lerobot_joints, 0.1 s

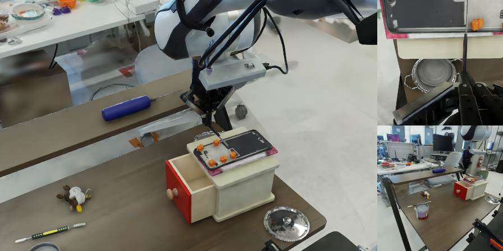R joints -17 46 2 -88 -2 133 -10, 678 -183 148, -1 2 -100, 6 100 1, 2. Camera 23 259 732, 68 -41 -60, -51 -86 0
{"j1.pos": -17.1, "j2.pos": 45.6, "j3.pos": 2.1, "j4.pos": -87.8, "j5.pos": -1.8, "j6.pos": 133.4, "j7.pos": -9.9, "grip.pos": 3}

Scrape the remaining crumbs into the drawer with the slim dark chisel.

{"j1.pos": -15.3, "j2.pos": 45.1, "j3.pos": 1.9, "j4.pos": -89.4, "j5.pos": -2.3, "j6.pos": 135.9, "j7.pos": -7.5, "grip.pos": 0}
